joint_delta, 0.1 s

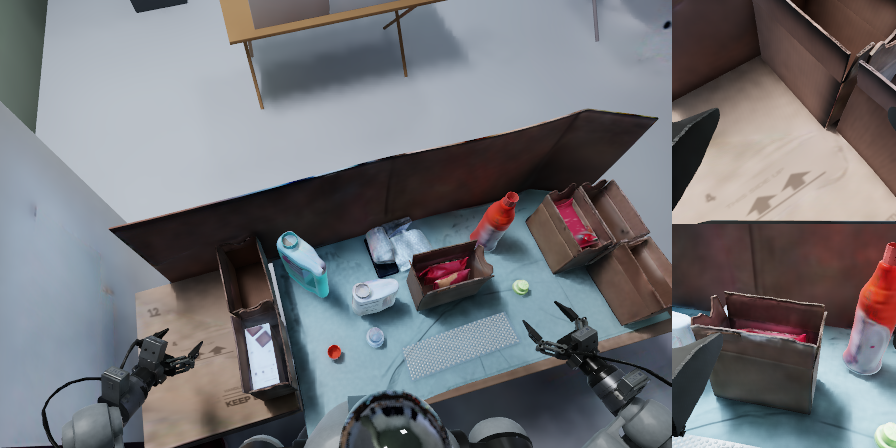R joints -92 72 102 118 24 -30 -81, 301 -436 328, 88 40 -25, 42 -91 1, 98. L joints 131 -50 -109 -124 -50 34 49, 295 451 292, 74 -30 -61, -37 -93 0, 98. Camera 57 55 1307, 47 0 -88, -5 -100 -2

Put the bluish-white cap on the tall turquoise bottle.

L511538498501513499520494
